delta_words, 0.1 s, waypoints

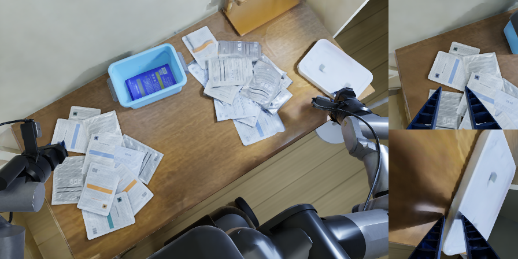R 530 985 337, 12 80 59, 15 -61 78, 27. L -432 850 134, -12 82 56, 98 0 20, 39. Camera 1009, 0 98 21, 100 0 0

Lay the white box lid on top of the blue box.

R down 4 tipleft 1 close 1 L right 1 tipaway 0 open 1
